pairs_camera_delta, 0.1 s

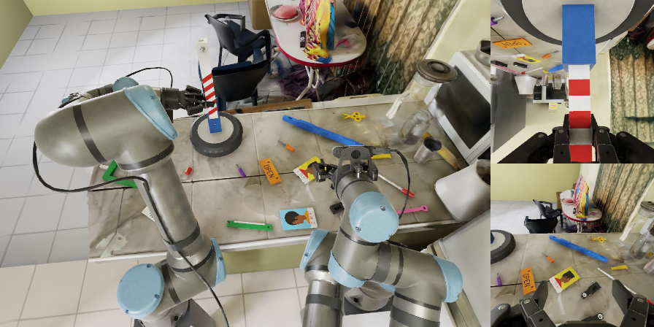R 255 -5 774, 12 -35 93, 99 -3 -14, 88. L -126 -228 1046, 96 0 29, -17 -81 56, 28. Camera 945, -3 -56 -83

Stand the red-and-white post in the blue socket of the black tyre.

L: position x=+0 y=+2 z=+3 rotation rx=-0.1 ry=+0.0 rz=+0.0 grip=-27
